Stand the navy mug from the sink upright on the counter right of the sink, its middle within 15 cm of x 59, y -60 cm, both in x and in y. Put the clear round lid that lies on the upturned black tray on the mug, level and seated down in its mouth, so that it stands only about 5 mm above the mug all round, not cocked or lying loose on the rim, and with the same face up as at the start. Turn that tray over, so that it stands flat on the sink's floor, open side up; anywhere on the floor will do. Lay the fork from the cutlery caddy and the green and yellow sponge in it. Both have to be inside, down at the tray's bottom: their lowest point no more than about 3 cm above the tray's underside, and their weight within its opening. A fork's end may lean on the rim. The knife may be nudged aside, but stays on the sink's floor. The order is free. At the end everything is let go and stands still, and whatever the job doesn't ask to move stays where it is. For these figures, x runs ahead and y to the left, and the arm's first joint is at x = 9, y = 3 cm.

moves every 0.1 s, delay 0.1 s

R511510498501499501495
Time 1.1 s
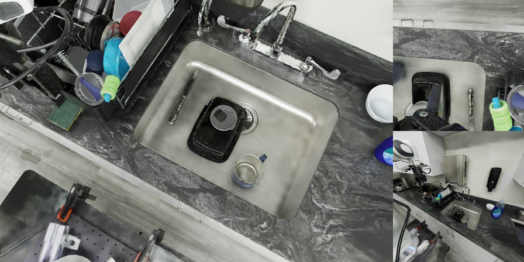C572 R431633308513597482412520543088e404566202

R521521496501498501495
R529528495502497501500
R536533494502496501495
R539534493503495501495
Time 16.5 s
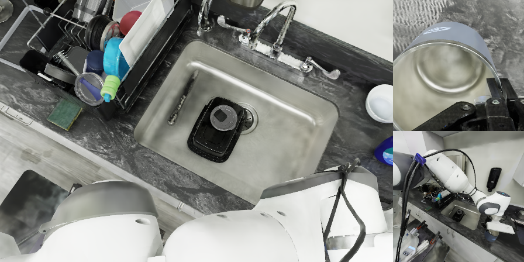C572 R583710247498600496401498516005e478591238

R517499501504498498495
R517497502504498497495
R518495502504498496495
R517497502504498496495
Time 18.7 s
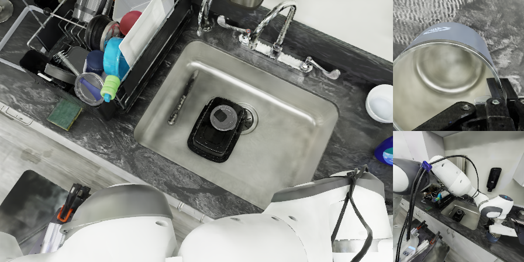C572 R587713248500600499401500514005e481594237

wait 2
R499500501501500500521
R499500501501500500521
R499499501500500500521
R499499500500500500517
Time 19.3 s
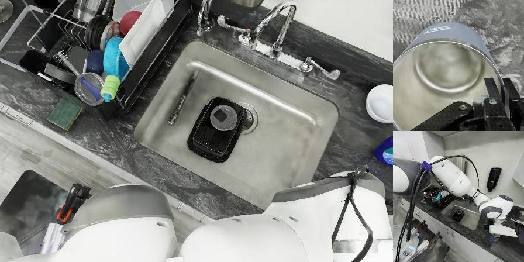C572 R587714248499600500401499514017e481595237

R500495499500500500509
R500493498
R500493498
R499494498
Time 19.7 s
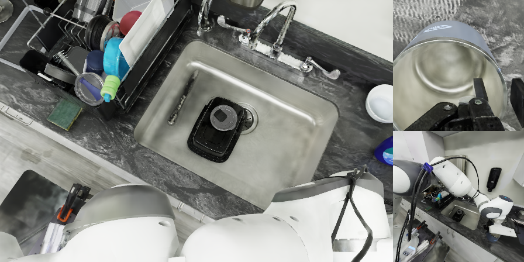C572 R587714248500600500401500514026e482595237

R497496499
R496496499
R496497499
R496497499
R495488499
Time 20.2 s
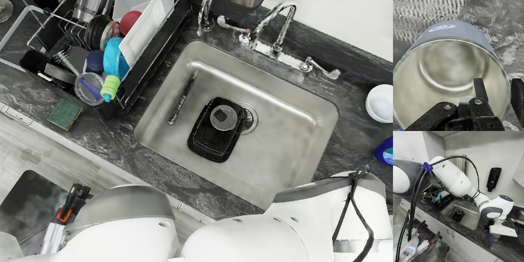C572 R588714248500600500401500514026e481595237

R495479499
R496469499
R497463498
R497466498
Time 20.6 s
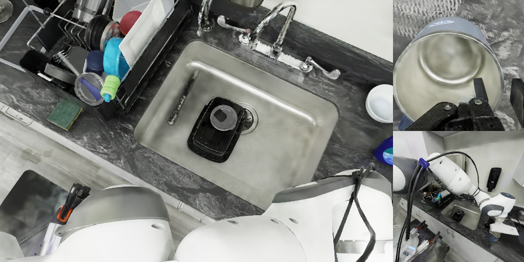C572 R587707249500600501401499514026e479592236

R497471497
R498483497
R499493496
R499500496497500500500
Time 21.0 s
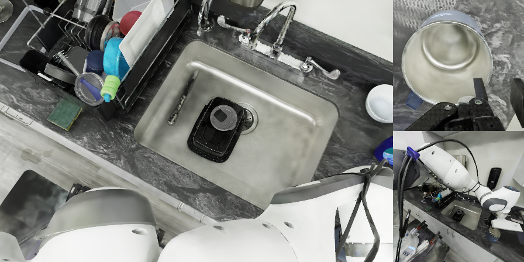C572 R587699249500600503401499514026e477589235

R499503496497500500500
R499503496497500500500
R499503496497500500500
R499503496
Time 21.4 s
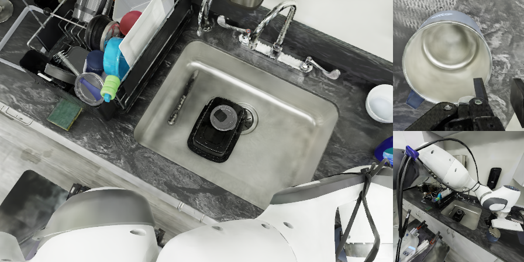C572 R587699248500600502401500513026e477589235

R499503498
R500503499
R501502500
R501501501
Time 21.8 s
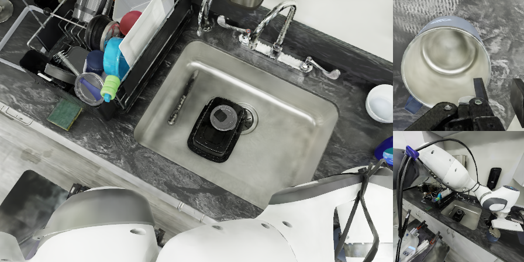C572 R586699248499600500401499513026e476589236

R502501501
R502501500
R502501500
R502501499
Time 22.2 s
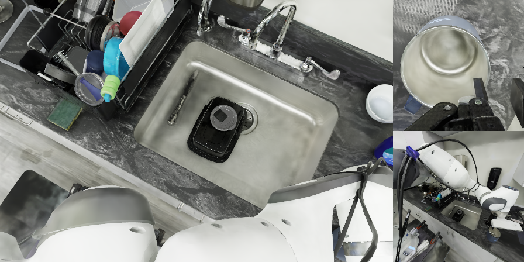C572 R586699248500600500401500514026e476589236

R502501500
R502501500
R502501500
R502501500
R502500500
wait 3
R491501512
R482503524
R479503527
R471502533
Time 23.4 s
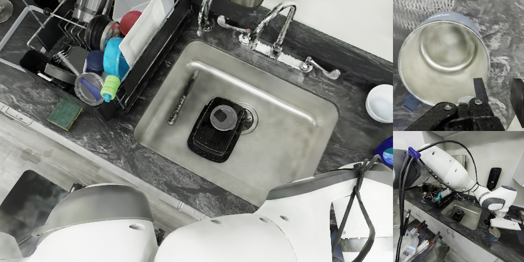C572 R585701252500600500401500514026e476588237

R465499535
R461496536
R466494528
R464494528
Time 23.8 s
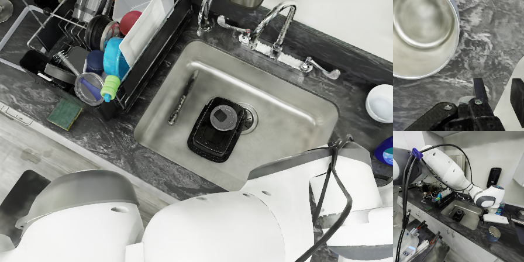C572 R578703262500600499401500514026e473586240

R463495529
R460497532
R466496526
R465496528
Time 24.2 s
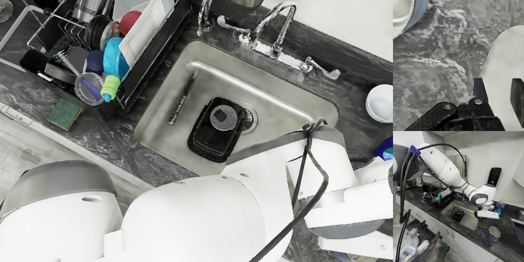C572 R570704271500600499401500514026e468583242

R464497528500499500500
R461498532
R467497526
R466498527501497500500
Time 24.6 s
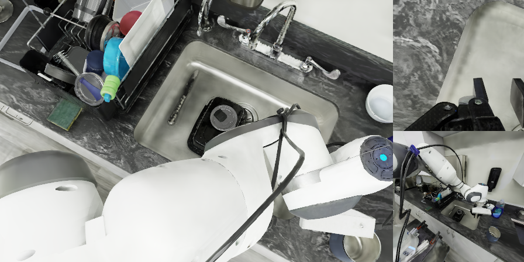C572 R562705280500600499401500513026e465581244

R466499527501496500500
R463501530501495500500
R469499524501496500500
R468500526501494500500
